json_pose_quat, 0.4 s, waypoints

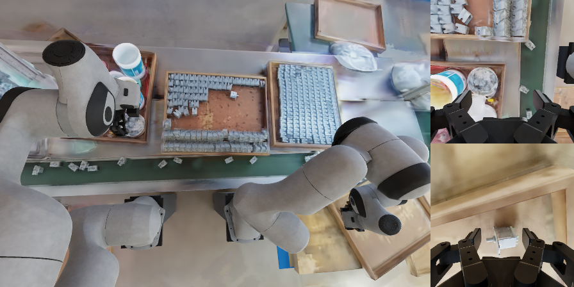R -51 -772 12, 0 -34 -94, 100 5 -2, 58. L 331 229 315, 0 0 -100, -100 -1 0, 85. Camera 82 0 960, 24 -11 -96, -3 -99 10
{"right": {"position": [-0.051, -0.772, 0.012], "rotation": [0.116, 0.678, 0.715, -0.125], "gripper": 0.058}, "left": {"position": [0.331, 0.229, 0.315], "rotation": [0.001, 0.709, -0.705, -0.001], "gripper": 0.085}}

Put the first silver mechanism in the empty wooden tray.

{"right": {"position": [-0.053, -0.786, 0.015], "rotation": [0.120, 0.675, 0.715, -0.140]}}
